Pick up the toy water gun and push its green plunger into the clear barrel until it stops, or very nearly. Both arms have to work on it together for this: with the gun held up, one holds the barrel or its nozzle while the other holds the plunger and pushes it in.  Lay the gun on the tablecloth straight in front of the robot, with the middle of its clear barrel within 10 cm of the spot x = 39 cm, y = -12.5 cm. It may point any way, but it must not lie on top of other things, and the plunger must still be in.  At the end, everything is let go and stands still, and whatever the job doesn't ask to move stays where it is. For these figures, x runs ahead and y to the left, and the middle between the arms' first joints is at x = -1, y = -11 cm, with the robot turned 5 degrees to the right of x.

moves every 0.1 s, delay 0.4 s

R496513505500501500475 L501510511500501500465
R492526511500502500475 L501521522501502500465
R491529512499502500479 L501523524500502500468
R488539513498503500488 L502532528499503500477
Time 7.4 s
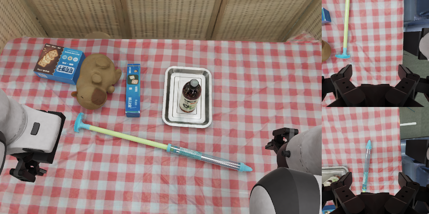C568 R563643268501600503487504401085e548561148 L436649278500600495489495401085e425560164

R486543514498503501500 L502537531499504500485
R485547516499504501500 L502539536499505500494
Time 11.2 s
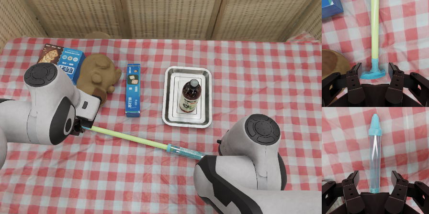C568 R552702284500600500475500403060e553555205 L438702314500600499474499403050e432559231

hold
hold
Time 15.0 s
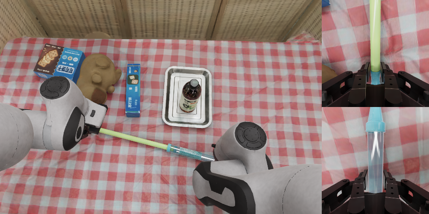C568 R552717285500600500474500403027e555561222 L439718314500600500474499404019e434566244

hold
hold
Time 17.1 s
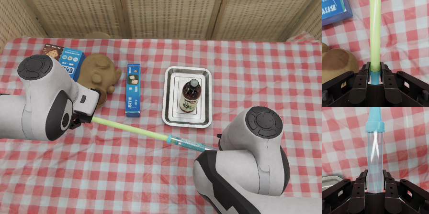C568 R551695286501600501474501403025e552554200 L439695316501600502474502403018e432557227

R503494501 L499498499
R502495501
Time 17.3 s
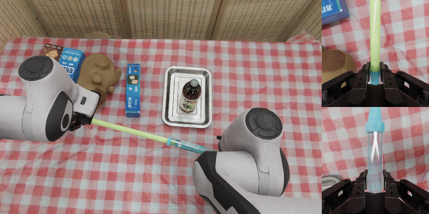C568 R551696285500600499474499404025e552554200 L439696315501600500474500404018e432557226

R502497500
hold
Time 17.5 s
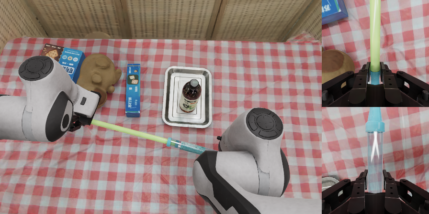C568 R551696284500600499474499403025e552554200 L439696315501600499474500404018e432557226

hold
hold
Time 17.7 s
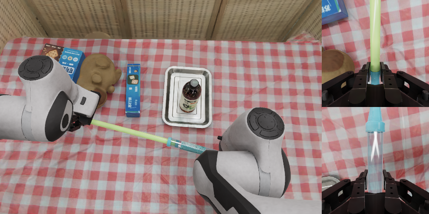C568 R551695285500600499474499403025e552554199 L439695315501600499474500403018e432557226

hold
hold
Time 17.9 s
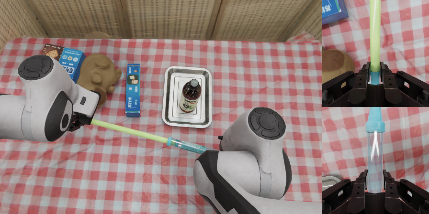C568 R551694285500600500474500403025e552554199 L439695315501600500474500403018e432557226

hold
hold
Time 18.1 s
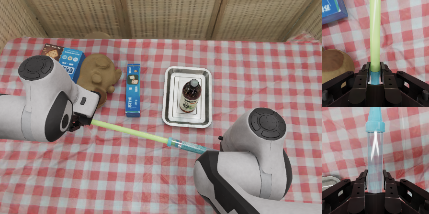C568 R551694284500600500474500403025e552554198 L439695314500600499474500403018e432557226

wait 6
R485501503 L505500497
R470501504 L510500493
R470501504 L511500493
R458501506 L516500490
R451501508 L519499489
R444501509 L521499488
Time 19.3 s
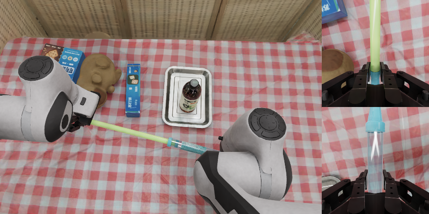C568 R551695284500600500475500403025e552554198 L439695314500600499474499403018e432557226

R440501510 L523498487
R438502510 L524498486
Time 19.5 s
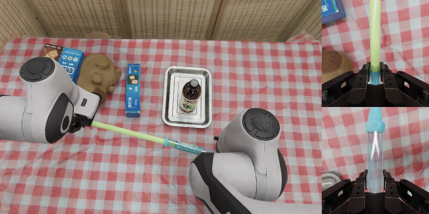C568 R548695284500600500474500403025e551554198 L440696313500600499474499403018e432557225

R439503511 L524499486
R440503510 L524499486
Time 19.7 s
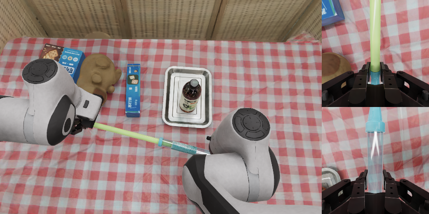C568 R542694285501600500474500403025e550554198 L441696312500600498474498403018e432557225

R444503510 L522499488
R450503510 L520500489
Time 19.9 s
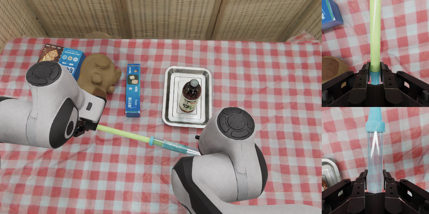C568 R535694285500600501474501403025e549554199 L443696310500600498474498404018e432556223

R457503509 L518500491
R467503508 L515500494
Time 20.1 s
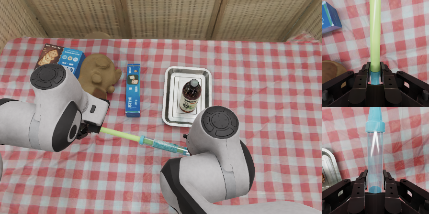C568 R527694286500600501474501403025e548554201 L446696308500600498474498404017e433556222

R471502507 L514500495
R474502507 L513500495
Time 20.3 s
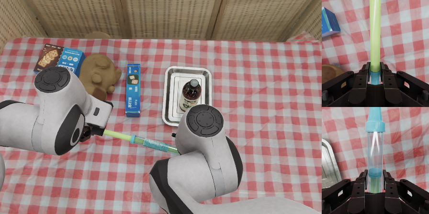C568 R521694287500600501474501403025e547555202 L448695306500600498474498404017e433556221

R475502506 L512500496
R476502506 L512500496
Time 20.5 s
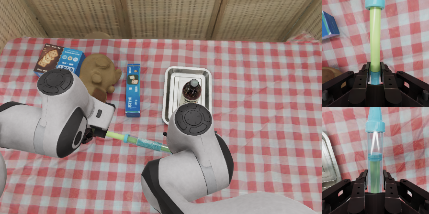C568 R516694287500600501475500403025e546555204 L450695305500600498474498403017e433555220

R477502506 L512500496
R477502506 L512500496
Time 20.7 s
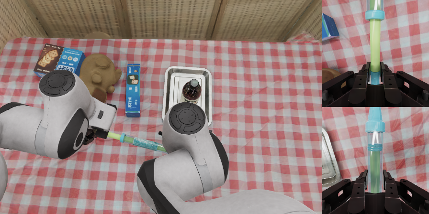C568 R513694288500600500475500403025e546555205 L451695304500600498474498403017e433555220

R478502505 L512500496
R479502505 L511500496
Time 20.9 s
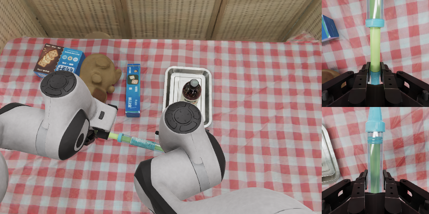C568 R511694288500600500475500403025e546556206 L451695304500600498474498403017e434555220

R482502505 L510500497
R485502504 L509500498
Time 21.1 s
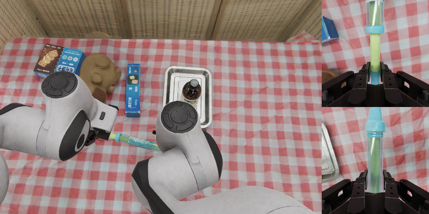C568 R510694288500600500475500403025e545556206 L452695303500600498474498403017e434555219

R487502504 L508500498
R488502504 L508500498
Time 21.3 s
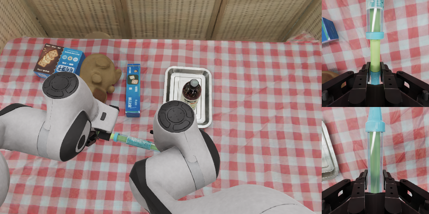C568 R508694288500600500475500403025e545556207 L452695303500600498474498403017e434555219

R488502504 L507500498
R488502504 L505500499
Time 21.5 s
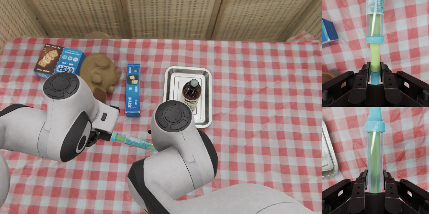C568 R507694288500600500475500403025e545556207 L453695303500600498474498403017e434555219

R488502504 L503500499
R489502504 L503499500
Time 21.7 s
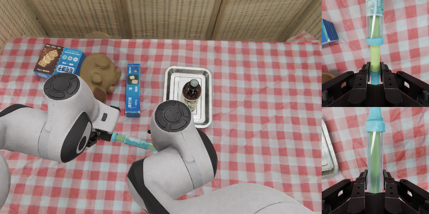C568 R507694289500600500475500403025e545556207 L453695303500600498474498403017e434555219

R489501504 L503499500
R489501504 L503498500
